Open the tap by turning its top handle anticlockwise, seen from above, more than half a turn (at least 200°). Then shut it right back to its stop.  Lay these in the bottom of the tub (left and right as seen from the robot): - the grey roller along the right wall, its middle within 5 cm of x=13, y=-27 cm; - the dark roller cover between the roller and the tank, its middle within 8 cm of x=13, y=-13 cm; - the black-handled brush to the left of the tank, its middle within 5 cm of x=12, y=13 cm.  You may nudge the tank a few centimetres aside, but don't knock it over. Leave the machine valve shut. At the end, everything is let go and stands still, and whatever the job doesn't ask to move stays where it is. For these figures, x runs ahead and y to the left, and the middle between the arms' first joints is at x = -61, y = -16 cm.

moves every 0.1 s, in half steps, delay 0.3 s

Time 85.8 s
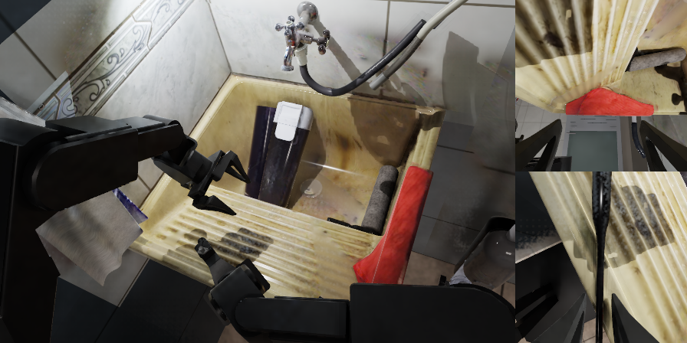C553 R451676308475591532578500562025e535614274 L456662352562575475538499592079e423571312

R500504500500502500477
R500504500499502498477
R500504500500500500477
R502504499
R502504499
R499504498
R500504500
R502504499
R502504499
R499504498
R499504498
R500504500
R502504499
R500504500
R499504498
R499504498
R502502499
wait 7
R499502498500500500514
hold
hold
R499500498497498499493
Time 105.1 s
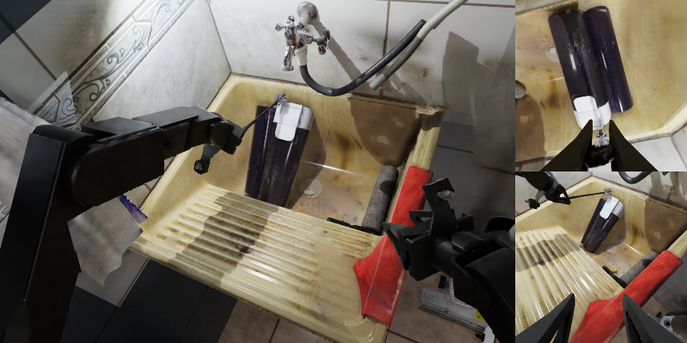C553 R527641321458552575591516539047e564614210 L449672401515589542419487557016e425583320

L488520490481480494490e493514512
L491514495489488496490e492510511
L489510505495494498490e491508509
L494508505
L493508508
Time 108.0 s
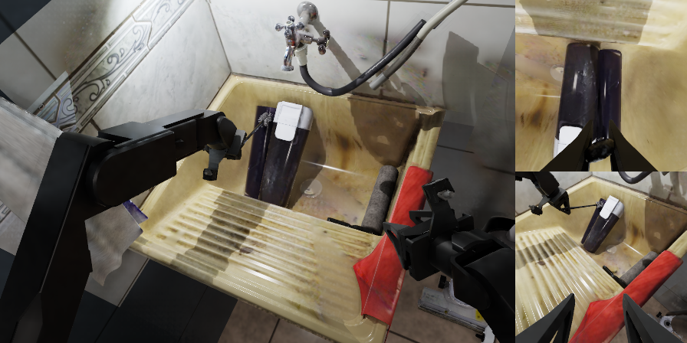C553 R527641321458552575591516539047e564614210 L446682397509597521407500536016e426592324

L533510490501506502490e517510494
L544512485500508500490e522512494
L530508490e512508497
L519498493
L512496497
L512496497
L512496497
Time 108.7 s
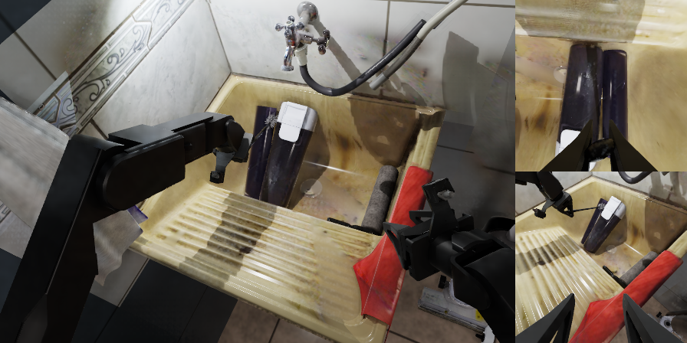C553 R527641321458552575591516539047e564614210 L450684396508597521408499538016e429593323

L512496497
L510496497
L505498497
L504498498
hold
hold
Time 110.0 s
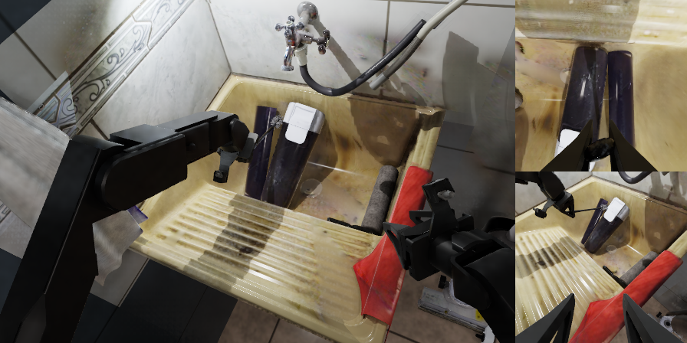C553 R527641321458552575591516539047e564614210 L454683394509598519408500540016e429593323

L493510499
L493508499
L494504501
L495500503
L495500503
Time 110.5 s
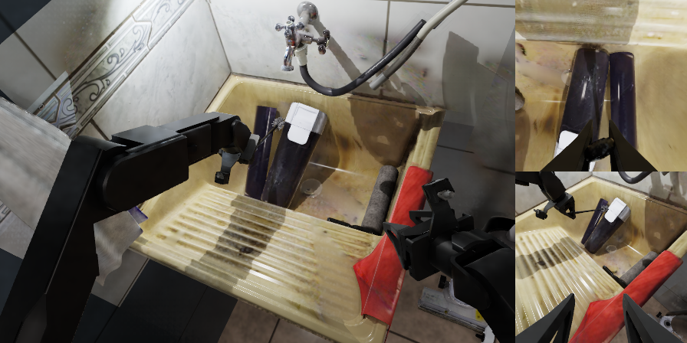C553 R527641321458552575591516539047e564614210 L454684394508598518409500541016e429594323

L495500503
L495500503
L495500503
L495500503
L496500502
hold
L506506504498498501490e502512504
L520522508494492505490e506540513
L538540515489482505490e509572522
L550548516486472498490e510592524
L541540516488468493490e507586519
L525516519495476494490e503556510
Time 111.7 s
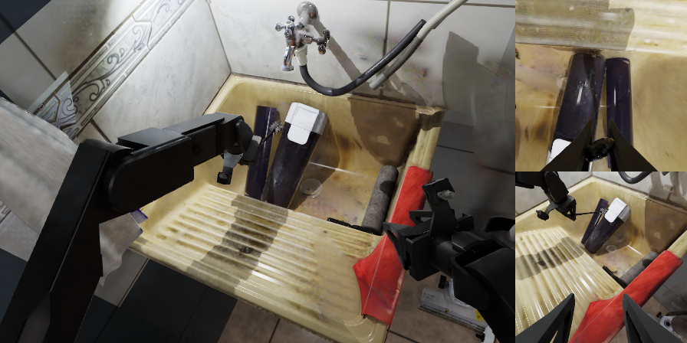C553 R527641321458552575591516539047e564614210 L454688394502599514407497536016e430598325

L516492519502490495490e500520504
L512482514504498494490
L505484511
L504486507
L504486507
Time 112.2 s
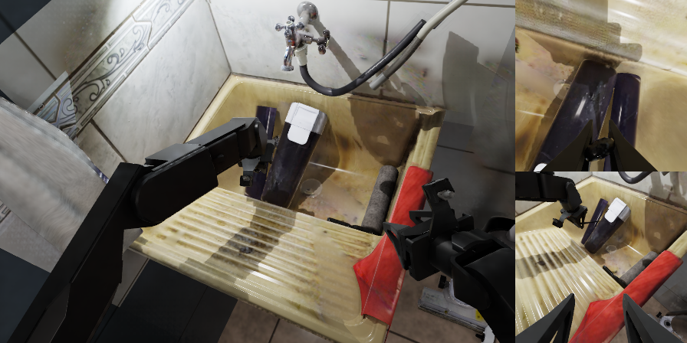C553 R527641321458552575591516539047e564614210 L460698394501600504402500519016e431614328

L505484506
L503486505
L504486507
L503488505
L502494504
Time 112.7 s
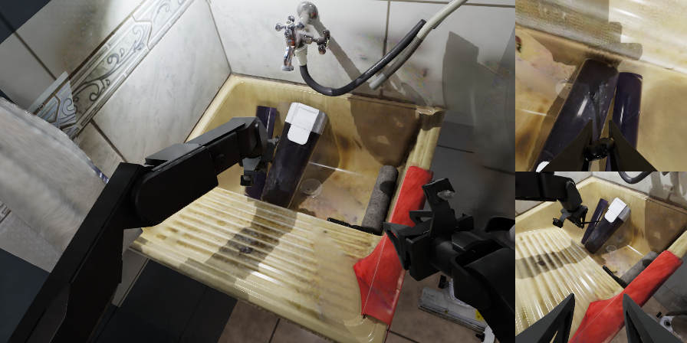C553 R527641321458552575591516539047e564614210 L460697394502600504402501519016e431614328

hold
hold
hold
L503504505504492498490e502506499
L504518518509476491490e503516501
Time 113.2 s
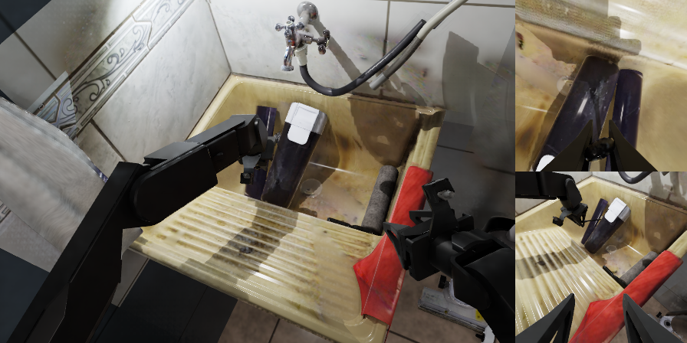C553 R527641321458552575591516539047e564614210 L461696395503600505402502519016e431613328

L506534530515458481490e504530503
L493552535519446484490e504544505
L473572522514444493490e504554505
L469570509507452496490e504550503
L474548502503470501490e501536502
L486522503501488502490e501520502
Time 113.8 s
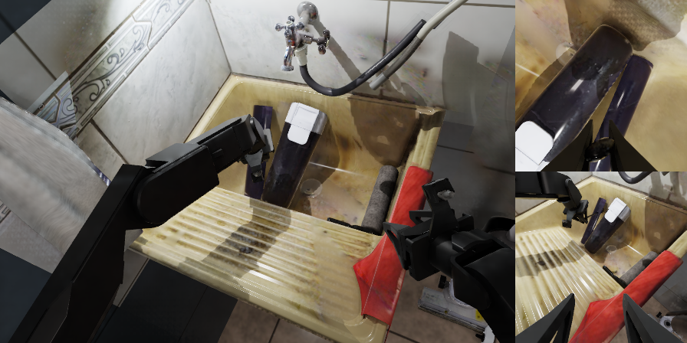C553 R527641321458552575591516539047e564614210 L461699403510597522402513486015e431616329

L494512501
L496514497
L495514498
L494514496
L494514496
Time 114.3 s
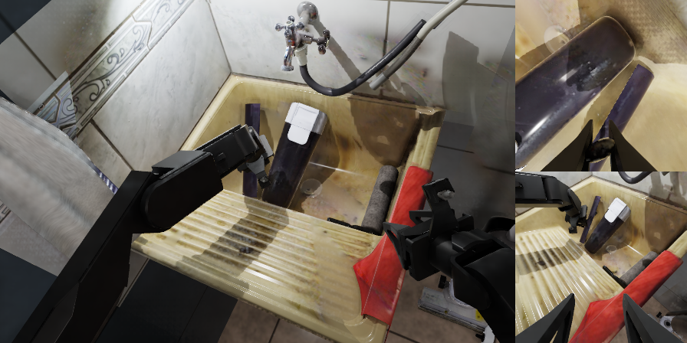C553 R527641321458552575591516539047e564614210 L458705404508596526406515470015e431621329

L492516497
L492514497
L492510497
hold
hold
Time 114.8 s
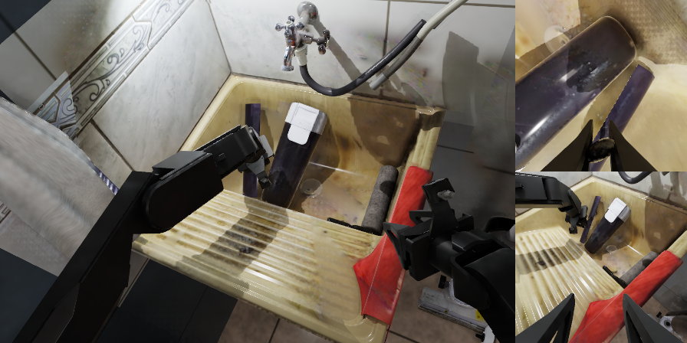C553 R527641321458552575591516539047e564614210 L458705404508596526406516469015e432621329

L503490501502498504490e498496501
L510468506505494506490e496490502
L515448513508486503490e491484504
L517452516506486495490e491486504
L514472511503494492490e493492504
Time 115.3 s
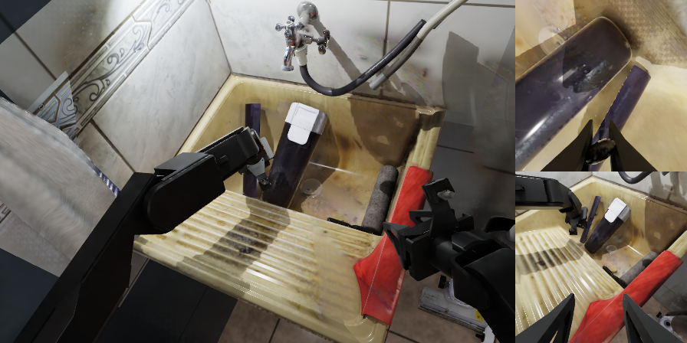C553 R527641321458552575591516539047e564614210 L458705403503596526406511469015e432622329

L507488505
L504494503
L504496503
L503496501
L504494503
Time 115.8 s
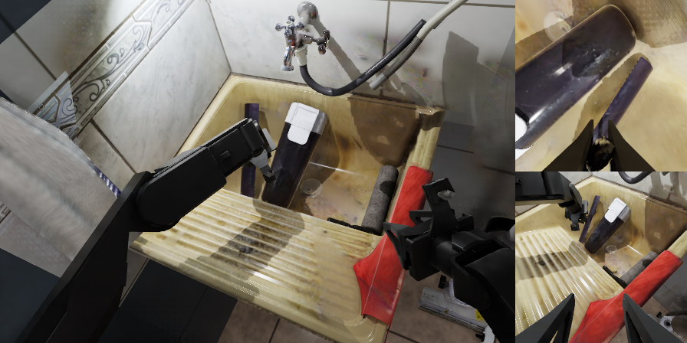C553 R527641321458552575591516539047e564614210 L459699405500595530408511464014e431620329

L501496502
L499496503
L501496502
hold
hold
hold
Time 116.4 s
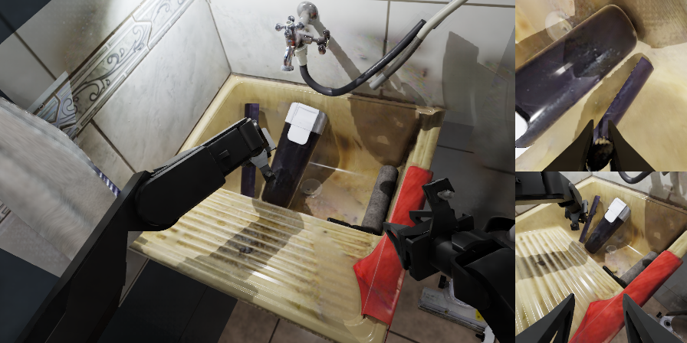C553 R527641321458552575591516539047e564614210 L459699405501595530408512463014e431620329

L501512493499512507490e502502499
L501536479497534517490e504504498
L499546467494540521490e504504498
L495538467492522515490e502502499
L496518482495506507490
L498504496
hold
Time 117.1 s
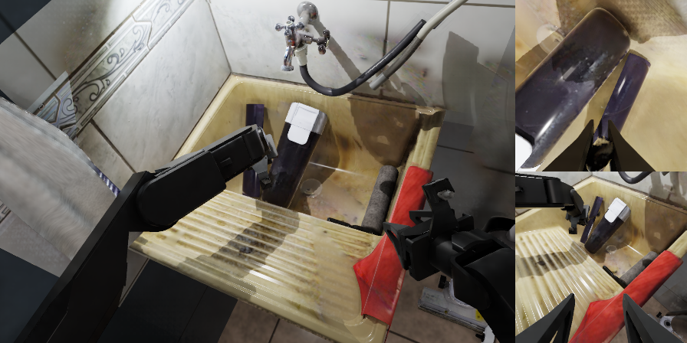C553 R527641321458552575591516539047e564614210 L460703403499596530402505480014e431620329

L498502496
L498502496
L499502498
L499504498
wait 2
L503502496
hold
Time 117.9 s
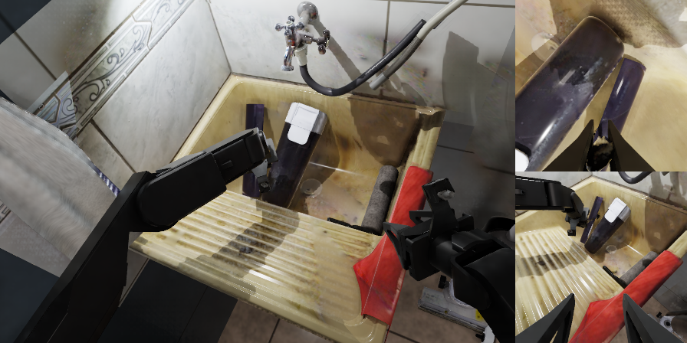C553 R527641321458552575591516539047e564614210 L459704402498596529402503482014e431620329

hold
L506498495496508500490e500498500
L515492490490522503490e500492500
L513488491491526504490e500492500
L513492494495512498490e500492500
L504490500
L500488504
L503488505
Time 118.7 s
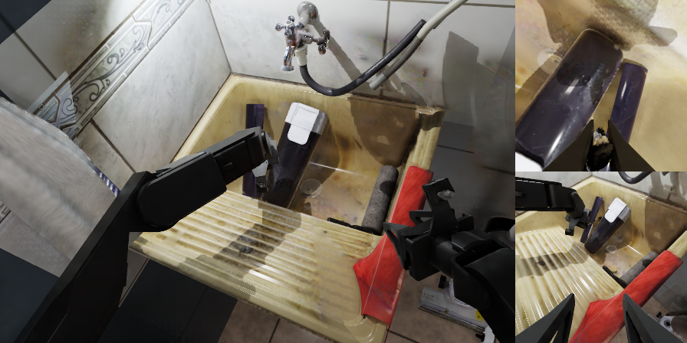C553 R527641321458552575591516539047e564614210 L461704400499597523400501494014e431620329

L503488505
L503488505
L501488506
L502492504
hold
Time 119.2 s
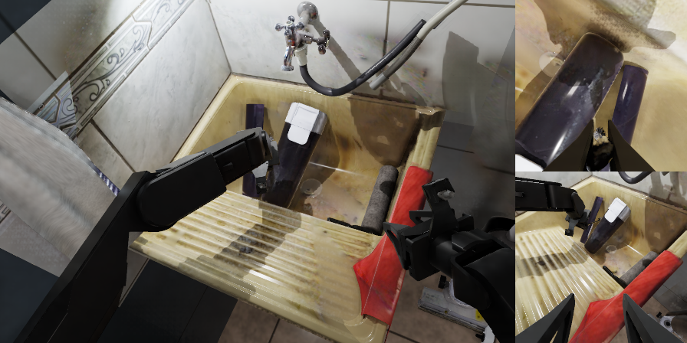C553 R527641321458552575591516539047e564614210 L461704400500598522400501495014e431620329

hold
hold
L501504502504496498490e500502500
L501510506508488494490e500502500
L499518507511478490490e502506499
L491522509513472491490e502508499
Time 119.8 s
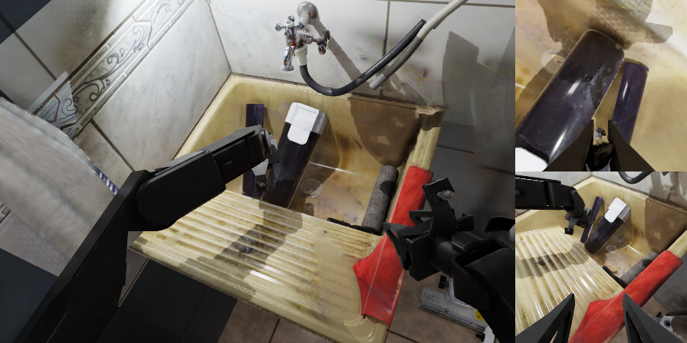C553 R527641321458552575591516539047e564614210 L461703401500597524400501494014e431619329

L485526505513470494490e502510499
L480528501510474497490e502510499
L485522496505484502490e500510500
L489518492499494503490e500508500
L500516491
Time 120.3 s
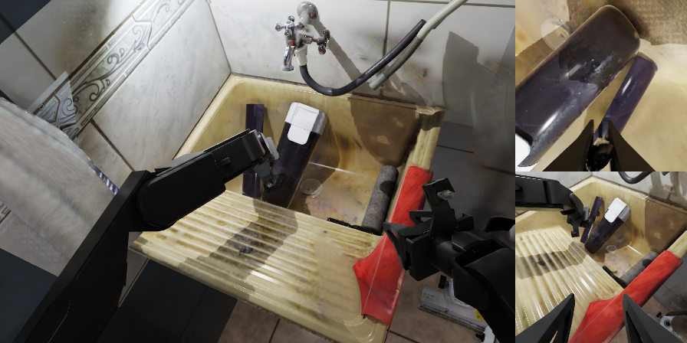C553 R527641321458552575591516539047e564614210 L460705405502593536405513472014e431619329

L500516491
L500516491
L498516492
L498516492
L499512494
L500506496
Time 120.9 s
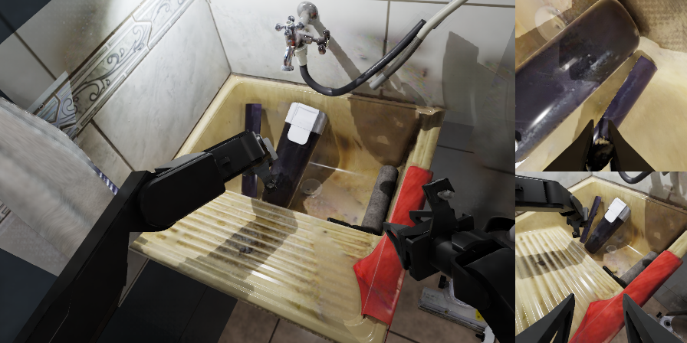C553 R527641321458552575591516539047e564614210 L459705405500592538406513467014e431620329

hold
hold
L504488503501500502490e500496500
L505462511503498505490e496492502
L505440520504492505490e493488504
L507440523506488499490e493488504
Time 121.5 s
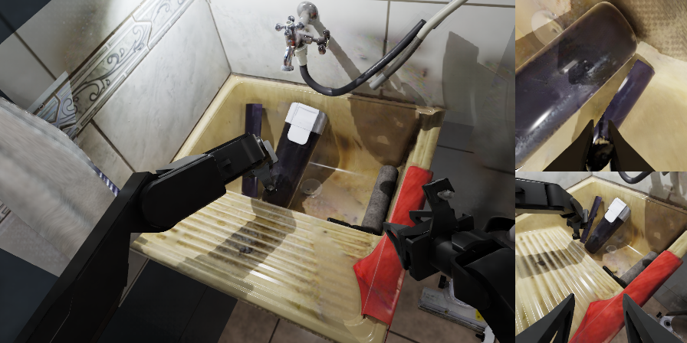C553 R527641321458552575591516539047e564614210 L458707404499593537406512468014e431620329

L506462522506490495490e496494502
L501482515505494496490
L497488513
L496490511
L496490511
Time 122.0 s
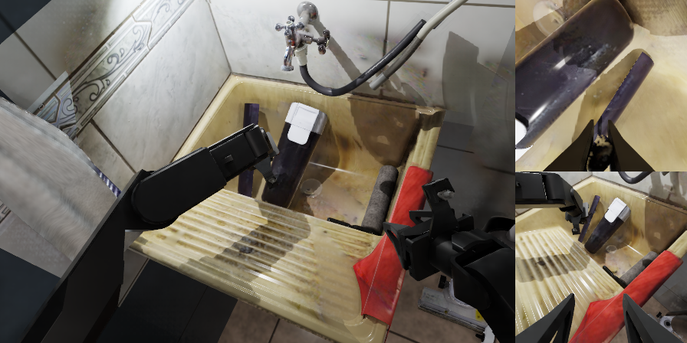C553 R527641321458552575591516539047e564614210 L459699405493592538407508465013e430619330

L496490511
L498490510
L497490508
L496494506
L497496504
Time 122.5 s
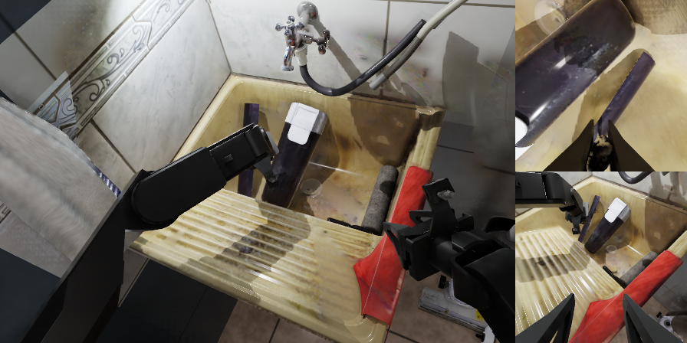C553 R527641321458552575591516539047e564614210 L459699405494592539407508465013e430619330

L497496504
L497496504
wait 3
L500500496501498502490e500500500
L499502485502492504490e498496501
L499502467502486508490e495494503
L495502453501486515490e491492504
L495498453498488514490e487492506
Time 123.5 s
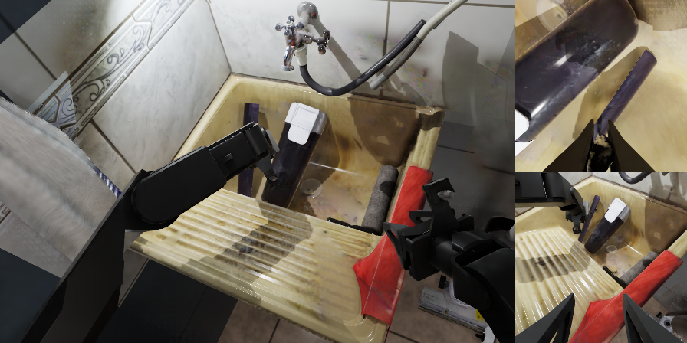C553 R527641321458552575591516539047e564614210 L460698406493591540408510462013e430618330

L496498469498494510490e491496504
L495502485e493498504
L494506492
L493504495
L492504497
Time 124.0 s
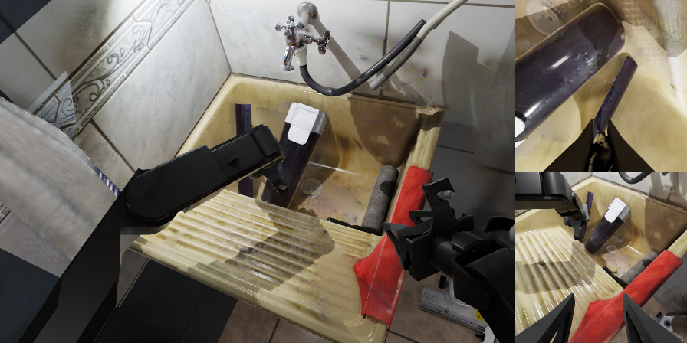C553 R527641321458552575591516539047e564614210 L460697398481589541412503453013e429617330

L492502497
L492504497
L493502499
L494500501
L495498503
L495498503
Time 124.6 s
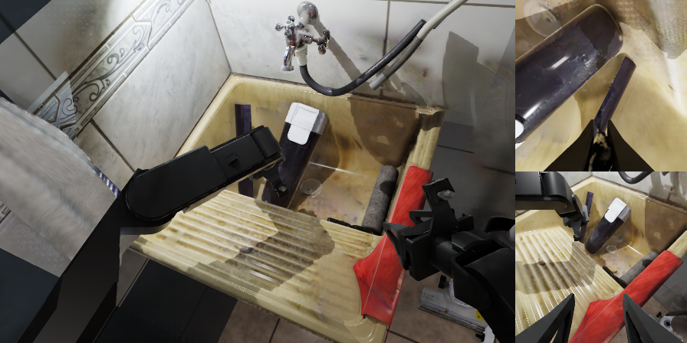C553 R527641321458552575591516539047e564614210 L460697397481589541412502453013e429617330

L495498503
L495498504
L497500504
L498500501
hold
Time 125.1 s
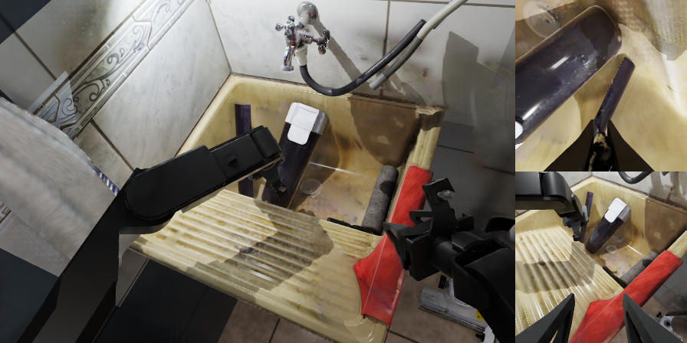C553 R527641321458552575591516539047e564614210 L459697397481589540411502454013e428617330

Le500500500
L504502494e500496500
L508500489502502499490e497490499
L512498483504502498490e497482499
L512494479504502500490e496476500
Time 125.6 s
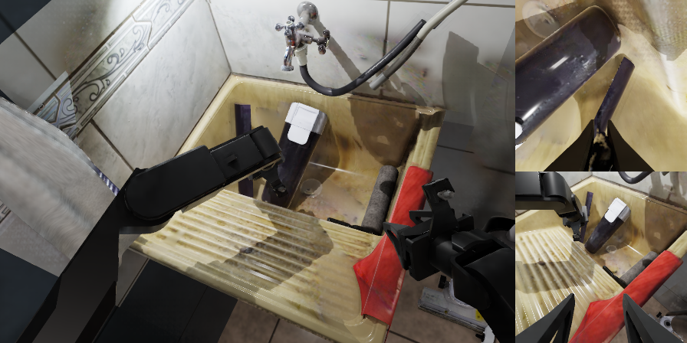C553 R527641321458552575591516539047e564614210 L459697397481589541411502454013e428616330

L513492471505504502490e498474496
L513496463504502500490e498470496
L508494458504502505490e497468495
L504494454503498505490e499470494
L500498449503496505490e499472494
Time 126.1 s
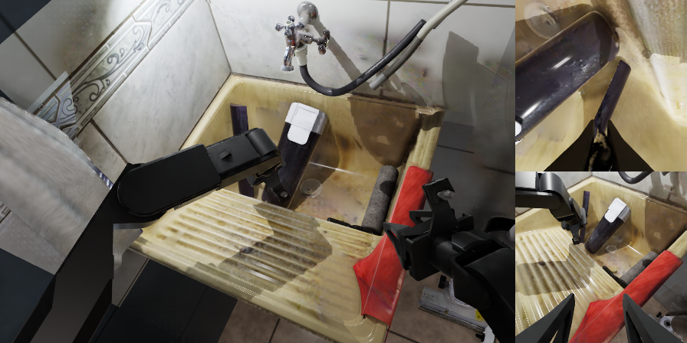C553 R527641321458552575591516539047e564614210 L459697393480588543413505450013e427613331

L492494453502496508490e499470494
L487494455500496509490e499474494
L485494465502496508490e497478495
L482496473501496506490e498482496
L486498485e499488498
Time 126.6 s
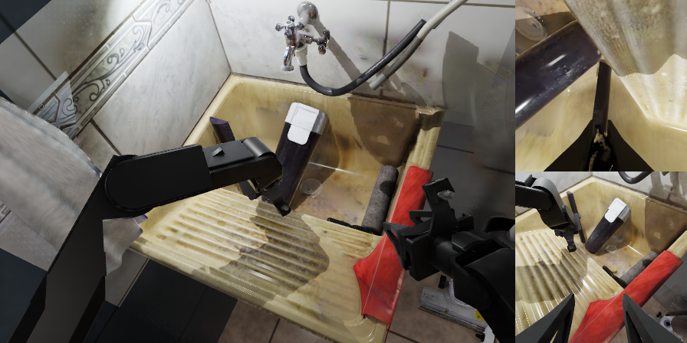C553 R527641321458552575591516539047e564614210 L457696383472586544417502444013e425607330

L491500495e499496498
L493500499
L494500501
L494500501
L495500503
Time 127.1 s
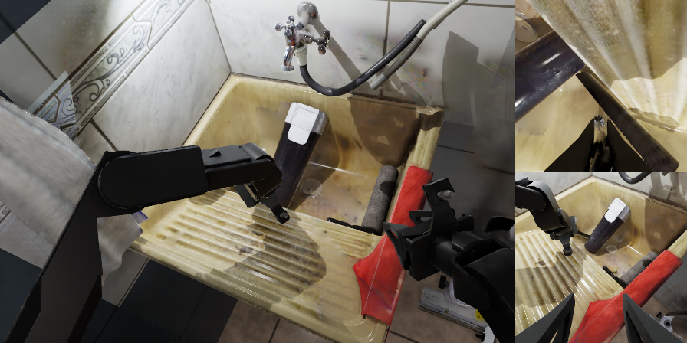C553 R527641321458552575591516539047e564614210 L455695379469585543418500442012e425603329

L496500502
L496500502
L496500502
L496500502
L496500502
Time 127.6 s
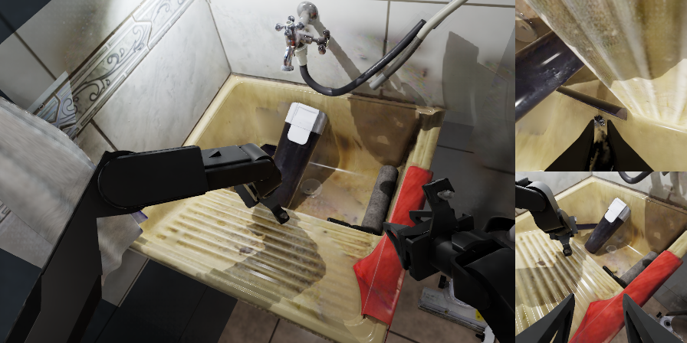C553 R527641321458552575591516539047e564614210 L455695379469585543418500442012e425603329

L496500502
L496500502
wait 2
L500498500501502502490e504498498
L508488498505512502490e504484494
L520472490510524502490e503464487
L536456478513538500490e501444479
L557446457512550497490e501428470
L566446430508558498490e504422462
L563454411505564502490e506422457
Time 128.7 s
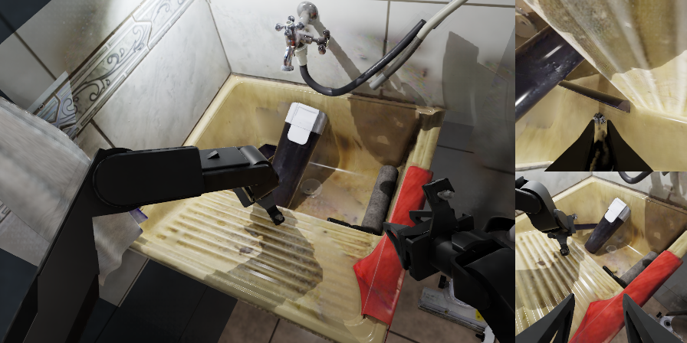C553 R527641321458552575591516539047e564614210 L454692380471581551413501450012e424599328

L559460398502568504490e506424453
L553466385500568504490e506426448
L544472380498564505490e508434447
L532484384495558509490e510446453
L523494402495546509490e510460462
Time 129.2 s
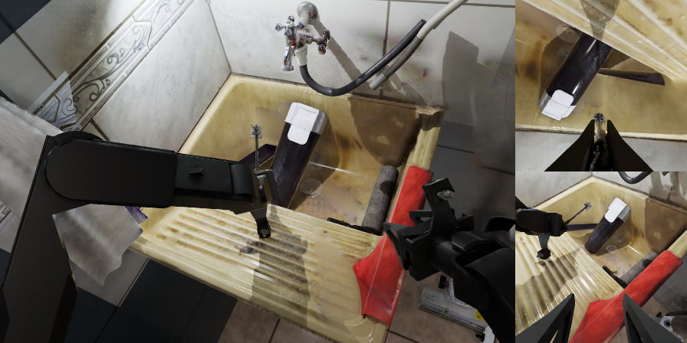C553 R527641321458552575591516539047e564614210 L463678370501575567400506494012e421581321

L519500426495530507490e513478471
L521504452495518504490e517490480
L525502470499512503490
L525502474501510502490
L527500473500510500490
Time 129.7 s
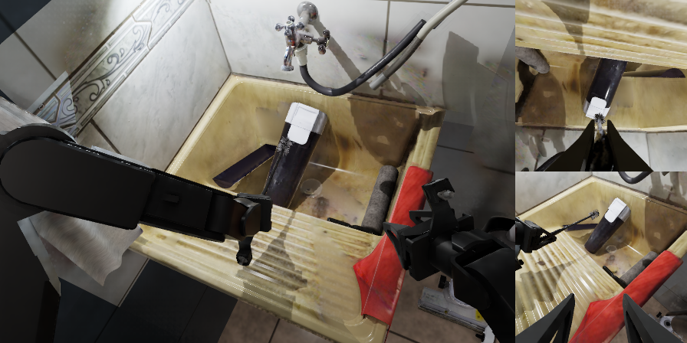C553 R527641321458552575591516539047e564614210 L465673354518576562404502526012e419571314

L525502474498508501490
L525500474498508501490
L522498480500508500490
L512500488
L509500491
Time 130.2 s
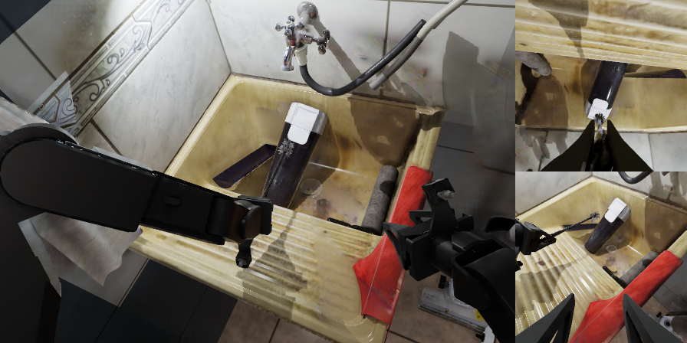C553 R527641321458552575591516539047e564614210 L465674353519576562404501528012e420570313

L506500495
L505500496
hold
R480502523491506504500
R462504545484510508500
